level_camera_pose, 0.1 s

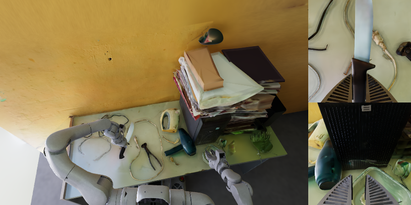R 382 1245 450, -9 68 73, 99 2 11, 28. L -229 1300 511, 6 100 8, 96 -4 -26, 27. Camera 1374, 0 82 57, 100 0 0
R595811362491568573599502511028 L443825378506600508596496474027

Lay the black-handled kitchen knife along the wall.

R582809364488563577598497517029 L451823391510598517599491496000
